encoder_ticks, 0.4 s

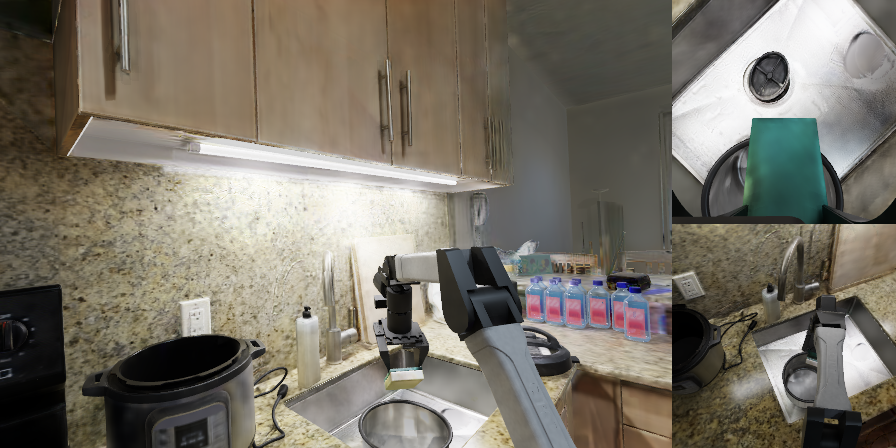R joints -30 125 119 -67 5 13, 390 -232 236, 21 -23 -95, -69 -72 2, 61. Camera -46 402 576, 71 -71 1, -71 -71 -4
1707,3469,3402,1291,2110,2194,61

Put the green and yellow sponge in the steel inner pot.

1738,3384,3256,1272,2084,2222,57
